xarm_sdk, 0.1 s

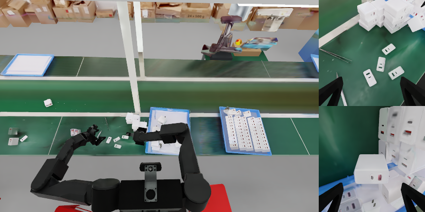R 460 71 93, 41 -16 -90, 89 -17 43, 81. L 444 373 169, 54 -55 -64, -71 -71 1, 82. Camera -116 -16 1338, 57 -3 -82, -2 -100 2
right.set_servo_cartesian([460.1, 71.5, 92.8, 154.4, 4.1, 77.3])
right.set_gripper_position(691)
left.set_servo_cartesian([443.5, 372.5, 168.7, 179.2, -50.0, -44.4])
left.set_gripper_position(693)

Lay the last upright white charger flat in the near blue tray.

right.set_servo_cartesian([467.4, 68.3, 74.6, 154.7, 4.7, 77.1])
right.set_gripper_position(704)
left.set_servo_cartesian([443.5, 372.4, 168.5, 179.2, -49.9, -44.4])
left.set_gripper_position(704)
